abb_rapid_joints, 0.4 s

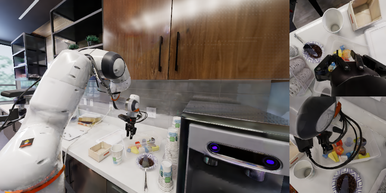R joints -20 22 31 -119 -11 129 37, 537 111 140, -17 3 -99, 34 94 -3, 51. Camera -71 -410 558, 84 53 -10, 53 -85 2
MoveAbsJ [-20.0,22.4,30.7,-119.2,-10.7,129.3,37.3], vmax, fine, tool0;
g_MoveTo 50.8;

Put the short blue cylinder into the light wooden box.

MoveAbsJ [-19.3,30.4,29.0,-115.4,-11.5,131.4,37.2], vmax, fine, tool0;
g_MoveTo 51.0;
